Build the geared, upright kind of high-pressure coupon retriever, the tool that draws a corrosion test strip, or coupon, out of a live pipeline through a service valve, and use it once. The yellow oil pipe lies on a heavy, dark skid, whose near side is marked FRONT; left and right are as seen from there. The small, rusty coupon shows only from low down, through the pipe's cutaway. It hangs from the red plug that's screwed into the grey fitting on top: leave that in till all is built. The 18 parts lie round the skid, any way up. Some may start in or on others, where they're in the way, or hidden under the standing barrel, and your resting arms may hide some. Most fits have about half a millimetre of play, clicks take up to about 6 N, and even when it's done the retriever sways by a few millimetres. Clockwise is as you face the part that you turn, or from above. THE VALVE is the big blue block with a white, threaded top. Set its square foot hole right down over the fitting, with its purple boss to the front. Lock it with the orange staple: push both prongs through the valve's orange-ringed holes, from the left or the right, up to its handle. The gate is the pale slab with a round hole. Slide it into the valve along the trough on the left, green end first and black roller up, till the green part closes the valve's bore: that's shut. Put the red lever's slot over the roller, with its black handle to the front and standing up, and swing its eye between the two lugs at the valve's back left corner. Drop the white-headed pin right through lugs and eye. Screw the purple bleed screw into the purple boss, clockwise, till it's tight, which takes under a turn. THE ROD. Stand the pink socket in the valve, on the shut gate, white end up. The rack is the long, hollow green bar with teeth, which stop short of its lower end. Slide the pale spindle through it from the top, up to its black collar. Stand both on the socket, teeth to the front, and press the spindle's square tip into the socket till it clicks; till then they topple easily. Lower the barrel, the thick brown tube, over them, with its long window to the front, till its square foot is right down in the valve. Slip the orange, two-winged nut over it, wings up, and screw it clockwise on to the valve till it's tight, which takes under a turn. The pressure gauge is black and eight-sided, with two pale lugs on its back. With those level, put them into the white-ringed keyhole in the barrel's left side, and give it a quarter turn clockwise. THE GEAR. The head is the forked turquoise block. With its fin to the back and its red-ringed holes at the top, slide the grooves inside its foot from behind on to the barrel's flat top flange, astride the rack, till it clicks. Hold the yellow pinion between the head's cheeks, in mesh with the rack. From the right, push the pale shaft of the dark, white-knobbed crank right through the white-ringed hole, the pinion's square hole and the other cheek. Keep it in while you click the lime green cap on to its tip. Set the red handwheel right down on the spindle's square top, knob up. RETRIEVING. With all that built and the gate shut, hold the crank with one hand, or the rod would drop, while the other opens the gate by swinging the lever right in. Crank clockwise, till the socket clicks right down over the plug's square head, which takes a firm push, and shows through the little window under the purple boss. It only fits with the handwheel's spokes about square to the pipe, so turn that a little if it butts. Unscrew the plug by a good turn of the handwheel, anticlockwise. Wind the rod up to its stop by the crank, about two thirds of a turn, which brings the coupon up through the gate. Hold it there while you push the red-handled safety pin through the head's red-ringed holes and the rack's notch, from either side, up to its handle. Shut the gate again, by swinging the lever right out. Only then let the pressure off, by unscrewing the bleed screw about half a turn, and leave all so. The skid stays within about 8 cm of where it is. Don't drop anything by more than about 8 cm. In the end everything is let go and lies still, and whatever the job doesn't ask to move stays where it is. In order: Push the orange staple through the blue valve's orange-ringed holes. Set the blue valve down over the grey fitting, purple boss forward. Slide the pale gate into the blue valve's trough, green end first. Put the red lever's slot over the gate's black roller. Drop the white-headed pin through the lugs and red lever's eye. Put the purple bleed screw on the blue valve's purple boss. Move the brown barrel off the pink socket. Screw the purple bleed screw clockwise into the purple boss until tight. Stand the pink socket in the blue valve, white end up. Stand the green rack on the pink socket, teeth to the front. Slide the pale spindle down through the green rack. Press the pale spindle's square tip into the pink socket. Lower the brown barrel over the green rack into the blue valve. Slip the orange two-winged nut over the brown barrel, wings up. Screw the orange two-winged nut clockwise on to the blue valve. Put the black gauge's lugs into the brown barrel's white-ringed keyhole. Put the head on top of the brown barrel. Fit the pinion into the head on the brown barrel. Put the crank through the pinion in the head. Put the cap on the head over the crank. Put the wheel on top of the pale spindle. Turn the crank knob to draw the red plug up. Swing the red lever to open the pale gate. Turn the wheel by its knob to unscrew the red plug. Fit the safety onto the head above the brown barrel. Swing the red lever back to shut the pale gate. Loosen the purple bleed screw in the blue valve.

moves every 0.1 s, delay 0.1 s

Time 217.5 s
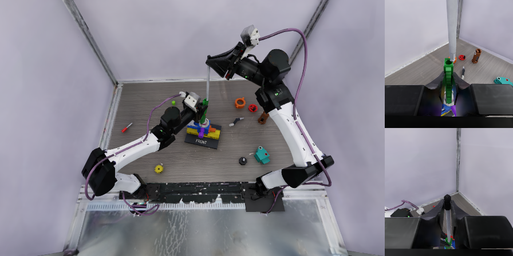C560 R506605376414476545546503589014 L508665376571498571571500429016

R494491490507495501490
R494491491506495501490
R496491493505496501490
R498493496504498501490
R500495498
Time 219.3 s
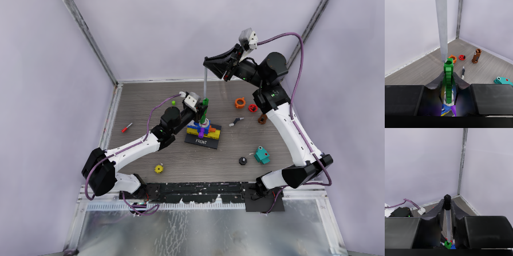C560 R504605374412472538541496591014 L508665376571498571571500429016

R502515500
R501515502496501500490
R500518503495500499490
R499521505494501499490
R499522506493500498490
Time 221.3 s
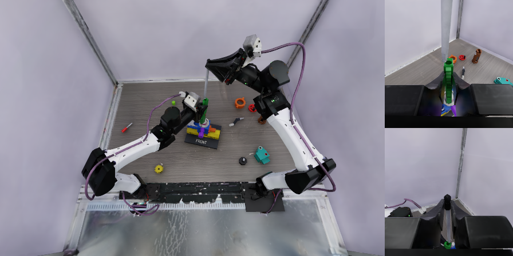C560 R506605372414466539543494590014 L508665376570498571571499430016

R495518506493498496490
R495518506493498496490
R495519506493498496490
R496518506493498496490
R496518506493499496490
R495515506493498496490
R496511507492499496490
R496507507492498496490
R496503506492498496490
R496498504494498497490
R498493501496498498490
R499493499497498499490
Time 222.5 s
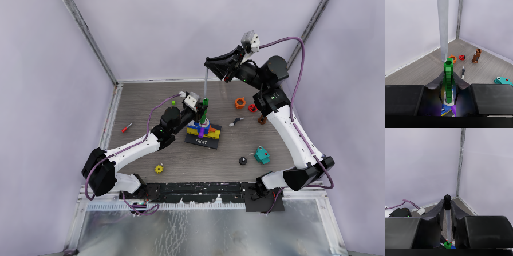C560 R505605374414470540543497590014 L508665376571498571571500429016

R500493497
R500493496
R500493495
R500493495
R500493495
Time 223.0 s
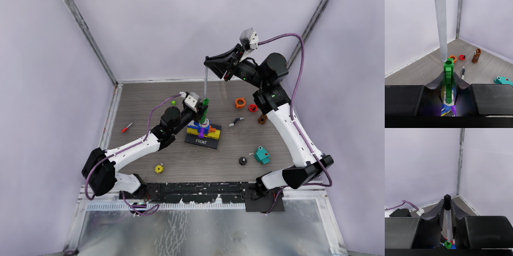C560 R504605375413472541543499590014 L509665376571498571571500429016

R501494495
R501494495
R501494495
R500494495
R501487494505500503490
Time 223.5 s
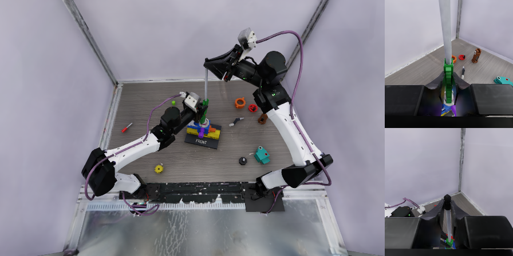C560 R504608376412476541542503591014 L509665375571498570570500429016

R503482492507500503490
R503482493507501503490
R503482493507501503490
R503486493507501503490
R503490493507501503490
R503495493506501503490
R503502495504501502490
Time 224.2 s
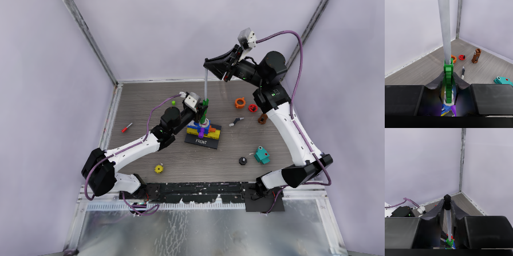C560 R504607375412475541541502591014 L509665375571498571571500429016

R502508498
R501512500
R500516502
R500518503
R500519503
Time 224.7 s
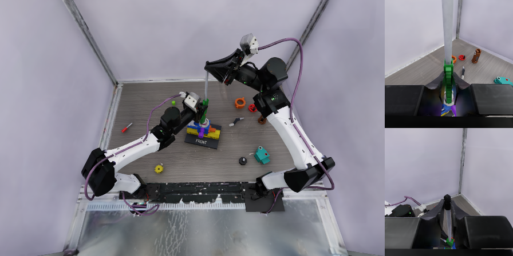C560 R505608373412472539541500591014 L508665375571498571571500429016

R500520503
R499529505
R498538506
R497548507497500497490
R495558509494500495490
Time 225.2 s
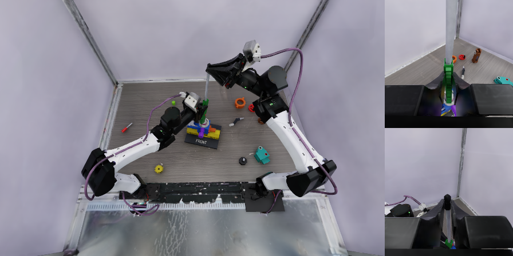C560 R506609371415465539543496590014 L508665375571499571571500429016

R492568513492499493490
R490577516490499491490
R488577518488498489490
R486576521485497487490
R483575523483497485490
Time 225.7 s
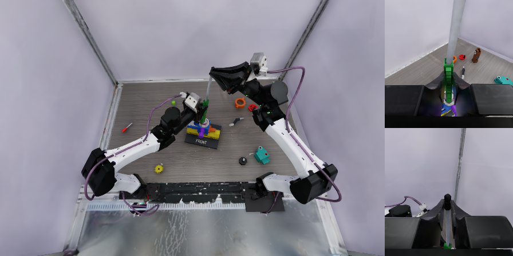C560 R509609368420453537546490588014 L509665375571499570570501429016

R483575523482496484490
R483574523482496484490
R483575523481497484490
R483574523481497484490
R483574523481497483490
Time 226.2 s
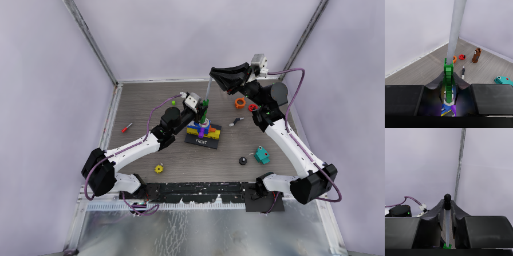C560 R509609368420452536546490588014 L509665375571499570570501429016

R482576524481497483490
R482575524481497483490
R483575524481497483490
R482575524481497483490
R483575523481497483490
R500500500500500500490
hold
R499503501
R498504502
R498504502
R498504502
R497505504498499497490 L499499500
R495506505497499496490 L498498500502499500490
R493506507496498495490 L498498500
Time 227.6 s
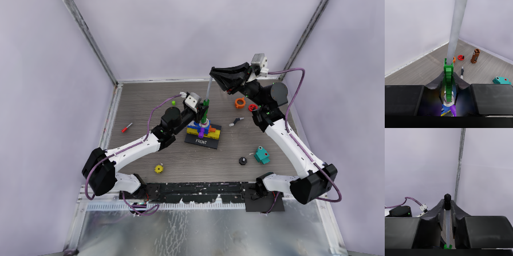C560 R509609368420452537546491588014 L509665375571498570570500429016

R492506508495498495490 L498498500503499499490
R491507509495498495490 L497499500503499499490
R491508510495498494490 L497500500503499499490
R490510511494498494490 L496501500503499500490
R490512513493498494490 L496503500504499500490
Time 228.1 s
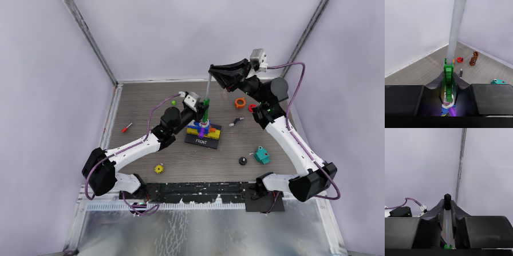C560 R508607369419454536545492589014 L510663375571495570570497429016

R490513514493498494490 L496505500504499501490
R490514515492499494490 L495505500505499501490
R490512516492499494490 L495505500505499502490
R491511516493500495490 L495505500504499502490
R494509514494501496490 L496504500503500502490
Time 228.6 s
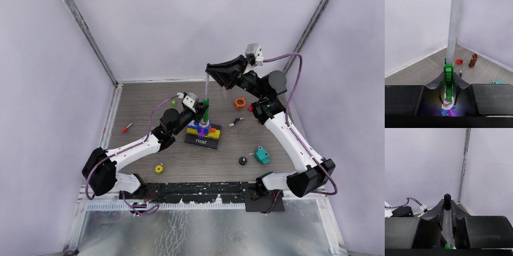C560 R505608370415460534539494592014 L509663375571492570570496429016

R497507511496502498490 L497504500502500503490
R499506509497503498490 L498504500502500503490
R499506509498503499490 L498503500502500503490
R499506509498503499490 L498503500501500503490
R499505509498503499490 L498503500
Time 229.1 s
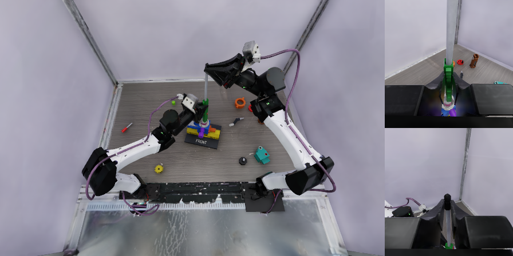C560 R504609371414463534538495592014 L509663375571491570570498429016

R499504508499503499490 L499502500
R500503507
R501502505
R502498502
R503494500503501501490 L500501499
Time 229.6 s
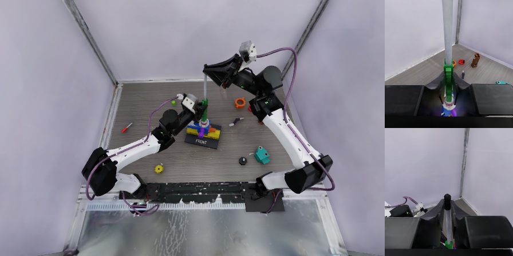C560 R504612374413466537539498592014 L508663376571491570570499429016

R502494499503501502490 L501502499
R502493499503501502490 L501502499
R502494499503501502490 L501502499
R502494499503501501490 L501503499
R502494499503501501490 L501502499
R503494499503501501490 L501503499
R502494499503501501490 L501502499
R502495499 L501502499
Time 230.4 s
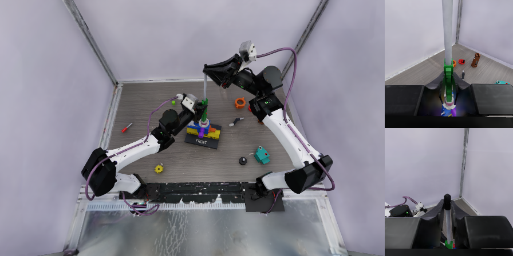C560 R504611374413466537539498592014 L508663375570491570571499429016

R502495499
R502496500
R502496500
R502497500 L501501499
R503499499 L502501499
R503501498 L502501499
R503505497 L502500499
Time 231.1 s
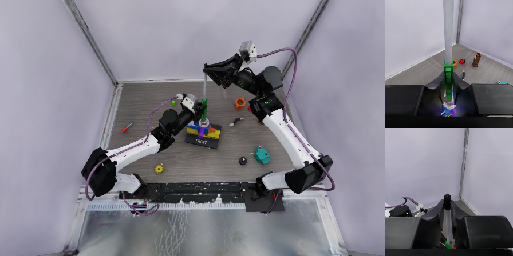C560 R504611373414465536540497592014 L508664376570491571571499430016

R503509497
R502516499
R501520501 L501499499
R499523502 L501498499
R499526503497499499490 L501497499
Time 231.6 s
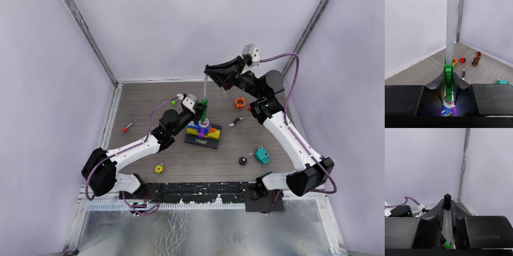C560 R505610372414462535540494591014 L507665376570493571571499430016

R498529504496499498490 L501497499
R496532505495498497490 L501497500
R495534506493498496490 L500497500
R494537507492498494490 L500497500
R494539508491498494490 L500497500
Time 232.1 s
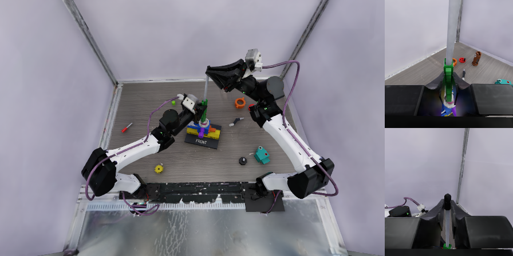C560 R506610370417456534542492590014 L508665376570493571571500429016

R493542509490497493490 L500497500
R492543509490497492490 L500497500
R491543510489497492490 L500497501
R491543510488497491490 L500497501
R491543510488497491490 L499497501
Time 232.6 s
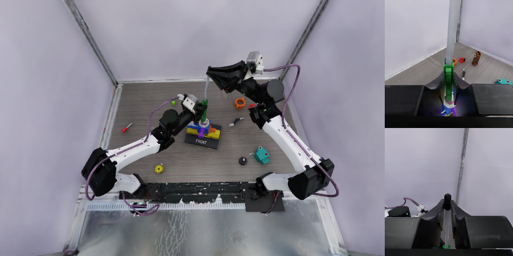C560 R507610370418454534543490590014 L508665375571493570570501429016

R491543510488497491490 L500497501
R491543511488497491490 L500497501
R490542511488496491490 L500497501
R490541512487496490490 L500497501
R490541512487496490490 L500497501
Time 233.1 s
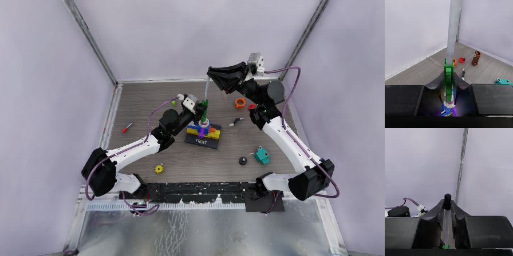C560 R507610370419452534544490589014 L508665375571493570570501429016

R490541512487496490490 L500497501
R490540512487496491490 L500497501
R490540512487496491490 L500497501
R490540512487496491490 L500497501
R490540512487496490490 L500497500
R490540512487496490490 L500497501
R490540512487496490490 L499498501
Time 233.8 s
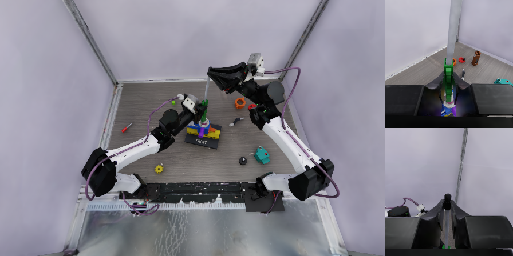C560 R507610369419452534544489589014 L508665375571493570570500429016

R490540512487496490490 L499497501
R490539512487496490490 L500497500
R490540512487496490490 L500498500
R490540512487496490490 L500498500
R490540512487496490490 L499498501
R500500500500500500490 L500498500
L499498501
R500502501 L500498500
R499503501 L499498501
R499503500
R498504502498499498490 L499498500501499499490
R496504503497498497490 L499497500502499498490
R495504505496498497490 L499497500502499498490
R494504506495498496490 L498497500503499498490
R494504507494497496490 L499496499503499498490
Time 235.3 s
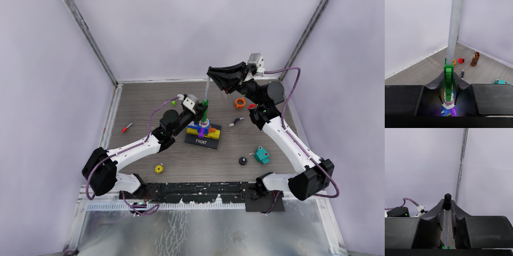C560 R507610370419452534544489589014 L508665375571492570570499429016

R493504508494497496490 L499496499503500498490
R493504508493497496490 L499496499503500498490
R494504508493498496490 L499496499503500499490
R494504509492498496490 L501496498504501499490
R495503509493498496490 L501497498504501500490
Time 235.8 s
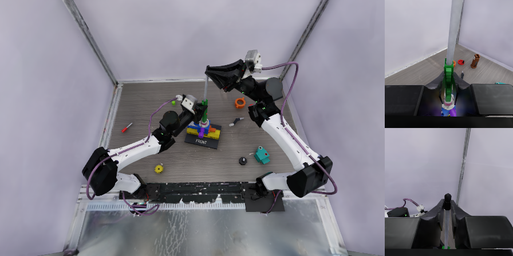C560 R505610371417454532541489591014 L508665375569490571571496430016

R496503508493499497490 L500497498504500500490
R497504507493499497490 L500498499503500501490
R498505507494500498490 L501499499503500502490
R498505507494500498490 L500499500502500502490
R498505507494500498490
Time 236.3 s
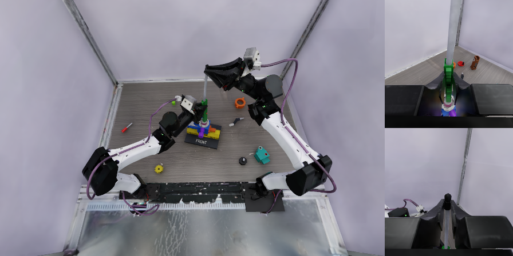C560 R505610371416456531539490591014 L508664375569487571571496430016

R498506507494500498490
R499506505495500498490
R500505504496500499490
R500503502497500500490
L501502500
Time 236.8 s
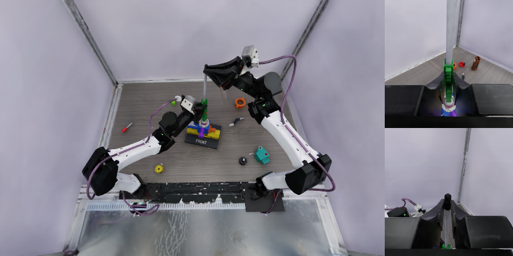C560 R504611373415459533539493592014 L508663376569486571572498430016

L501502499
R501497499 L501503499
R502495498 L501503500
R502494497 L501504500
R502494497 L501504500
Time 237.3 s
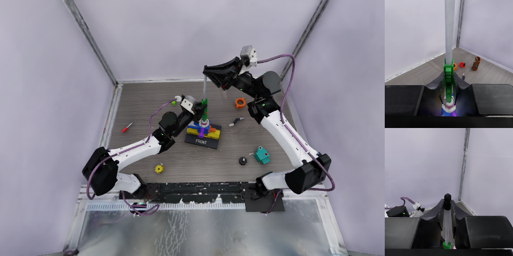C560 R504613374415461534539495592014 L508663376569486571572498430016

R502494497 L500503500
R502494497 L500503500
R502496497 L500504500
R502498497 L500504500
R501501497 L500504500
R501503497 L501505501499500502490
R501504496 L501504501
R501505496 L501503500
R501504495502501501490 L501503500
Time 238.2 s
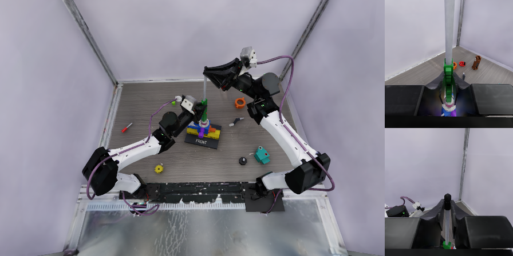C560 R504614374415461535539496592014 L507664376569487572572498431016

R501504495 L502503500500500502490
R502499494503501501490 L502503500
R502495493504501501490 L501502500
R502493493504501501490 L502502500
R502493493504501501490 L502502500
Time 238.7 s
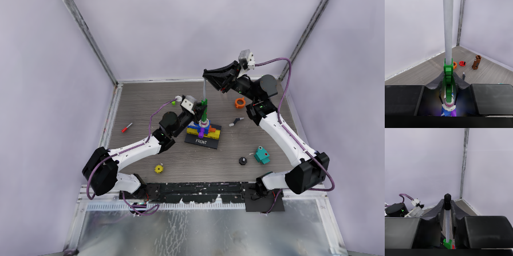C560 R504618375415462535539498592014 L507664376569488572572498431016

R502493493504501501490 L502502500
R502493493504501501490 L501503500
R502493494504501501490 L501503500
R501494495503501501490 L501505501
R501495497503501501490 L500506501
R501496499 L499506501
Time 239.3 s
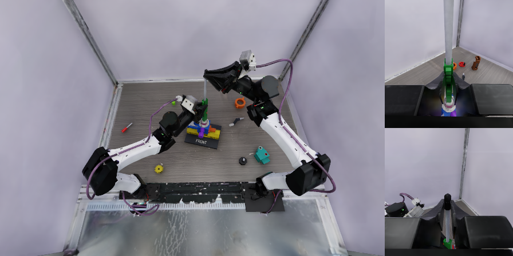C560 R504617373415461535539497592014 L508663375569487571572499430016

R502496500 L499506501
R501496500 L499507501
R501496500 L499506501
R501497500 L500506501
R501497501 L500506501
R501497501 L500506500
R501497501 L500506500
R501497501 L501506500
R501497501 L500506500
R501497501 L500506500
R502502500 L500506500
R502508500502501502490 L500506500
R502514500 L500506499
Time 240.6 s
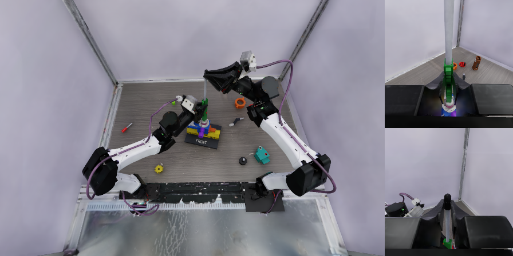C560 R504617373415461535539496592014 L508663375569487571572499431016

R500518500 L500504499
R499520501 L500501498
R498523501498499499490 L499500498
R496526502496498498490 L499500498
R495529504494497496490 L499500498
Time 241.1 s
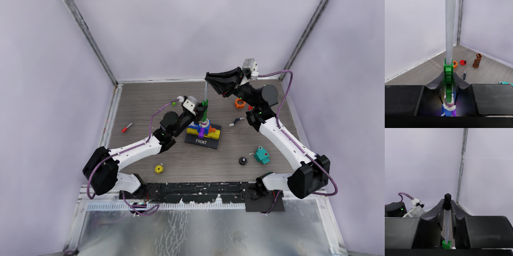C560 R506619372418454535542492590014 L508665375570489571571502430016

R493532506492497495490
R493535507491497494490
R492538508490497494490
R492540508489496493490
R491541509488496493490
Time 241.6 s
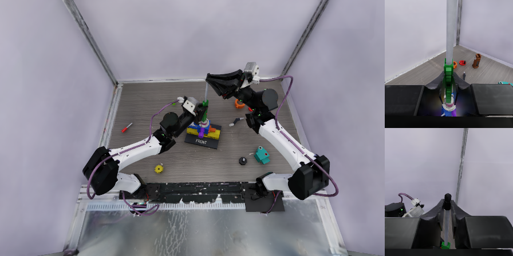C560 R507619371420450534544490589014 L509665375570488570571502430016

R490541510487496492490
R490541510487496491490
R490541511487496491490
R490541511487496491490
R490541511487496491490
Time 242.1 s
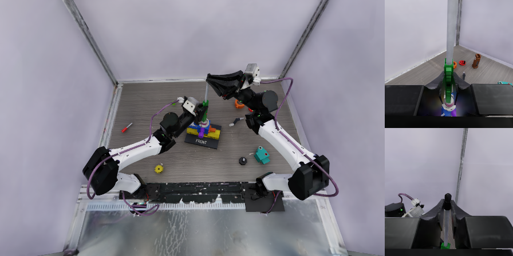C560 R507619370421449533544490589015 L509665375570488570571502429016

R490540511486496491490
R490540512486496491490
R490540512486496491490
R490540512486496491490
R490540512486496491490
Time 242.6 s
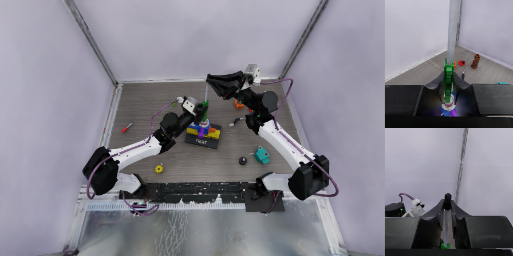C560 R507619370421449533544489589015 L509665375570488570571500429017

R490540512486496491490
R490540512486496491490
R490540512486496491490
R500500500500500500490 L500500500
hold
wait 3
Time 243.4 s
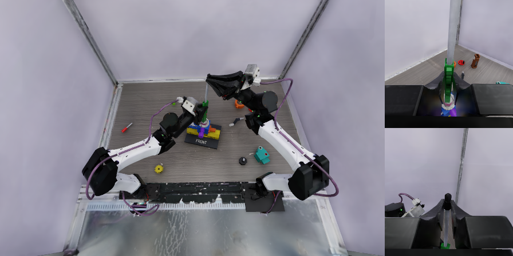C560 R507619370421449533544490589015 L508665374570488571571499430017

hold
R499502502498499499490 L500500501501500500506
R497502504497499498490
R496502505497498497490 L501500501501500500514
R495501507496498497490 L501500501501500501506
R494500508495497497490 L501499500503501502500
R492498506494496497490 L503498499505502504500
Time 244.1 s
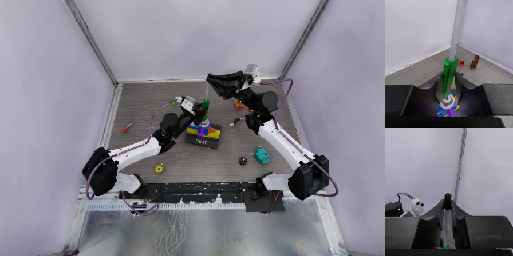C560 R507619371421449534545488588015 L508665375568489572572494431027

R491498504494495497490 L503497498505503504500
R492499502494495498490 L504497498505503504500
R493502500495494498490 L504498498504503503500
R493505499495494498490 L504497498503503502500
R493505498495494499490 L503498498502502501500
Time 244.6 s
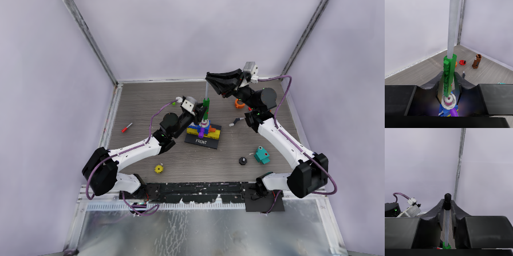C560 R506619373420451535546489588015 L507665375568489572573498431024

R493508498495494499490 L503498499
R493511498495494498490 L502498500
R493513499494494498490 L502498500
R492513499494494498490 L501498500
R492513499494494498490 L501498500
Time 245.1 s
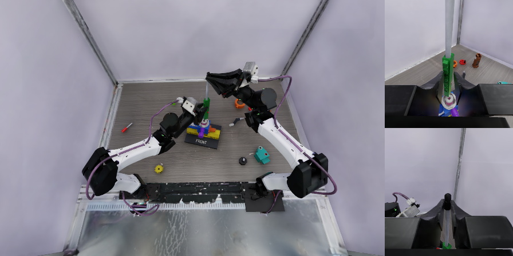C560 R507620373420451535546489588014 L508665375569489572572500431024

R492513499494494498490 L501498500
R492513499494494498490 L501498500
R492513499494494498490 L501498500
R492513499493494498490 L501498500
R492513500493495498490 L501498500
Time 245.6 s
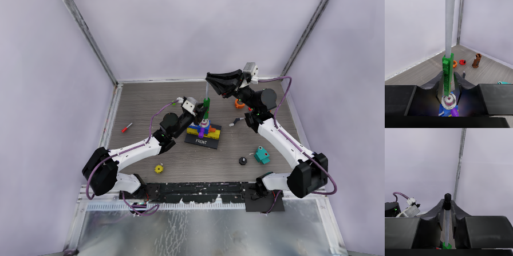C560 R507620373420451534545488588014 L508665375569489571572500430024

R493511500494495498490 L500498500
R496506500495497499490 L500498501
R499502499497498500490
R500499498
R500498498
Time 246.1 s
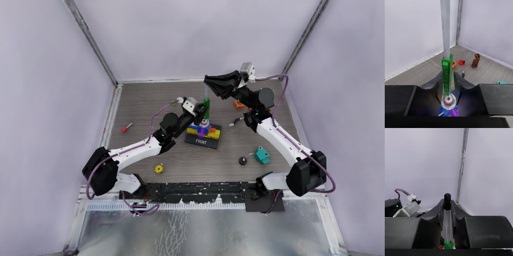C560 R505623373418454534542492591014 L508665374570488571571500430024

R500498499
R501498499
R501498499
R501497499
R501497499
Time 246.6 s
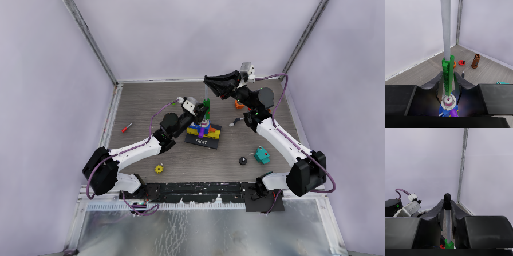C560 R505624373418454534541494591014 L509665374570488571571500430024

R502496499
R501496499
R501496499
R501496499
R502497499 L501501499500504501509
R501497499 L502501499500507501509
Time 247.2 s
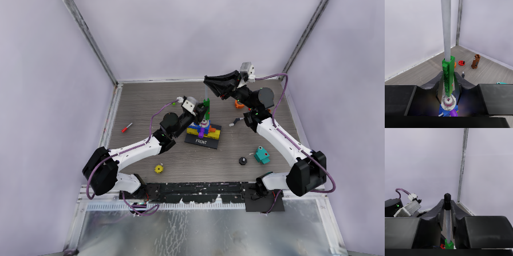C560 R505624373418455534541494591014 L509664375570488571571499430024

R501497499 L503502499500509501508
R501497498 L502503500499509502500
R501497499 L503504499499509502500
R501497499 L504504498499509502500
R501497499 L504505498499509502500
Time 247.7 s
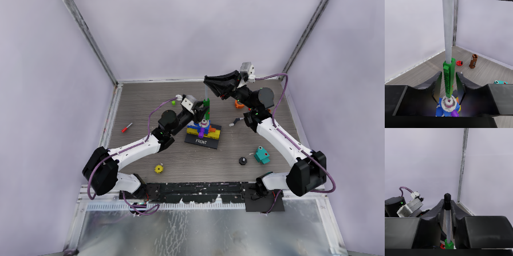C560 R505624373418455534541494591014 L509664375573487567567500426033

R501497499 L503506499499509503500
R501497499 L503506499499509503500
R501497499 L503505498499509503500
R501498500 L503505498499509503500
L503506498499509503500
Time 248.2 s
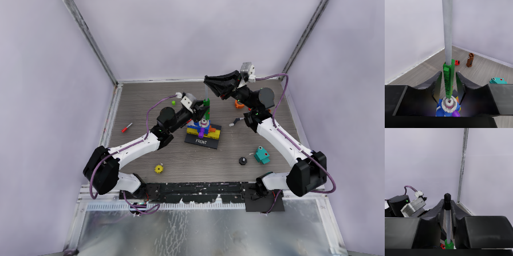C560 R505623373418454534541494591014 L510663375579488560561501421033

L503506498499508503500
L503507498499508502500
L502506498499508502500
L502505499499508502500
L501504499499508502500
